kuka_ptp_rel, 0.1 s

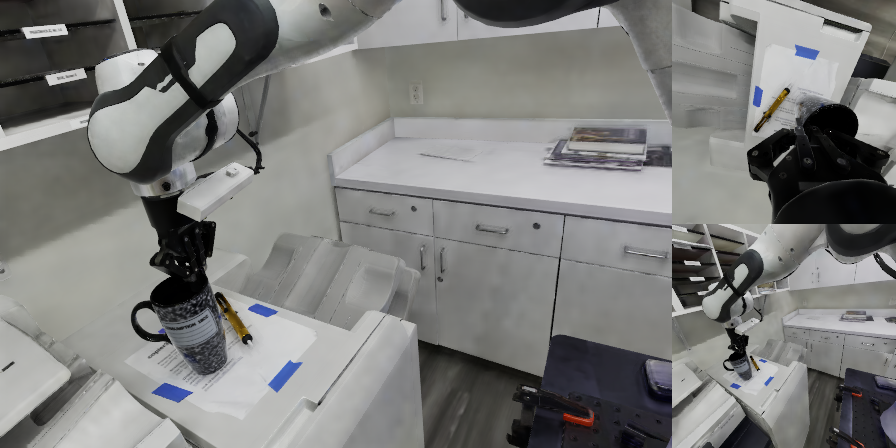R joints 2 28 2 -91 -2 120 -6, 684 40 140, -1 0 -100, -16 99 0, 7. Camera 170 402 508, 49 -75 -46, -86 -49 -13

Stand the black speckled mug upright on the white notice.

PTP_REL {A1 -0.04, A2 -0.04, A3 0.04, A4 0.02, A5 0.00, A6 -0.04, A7 0.05}
GRIP(0.0)
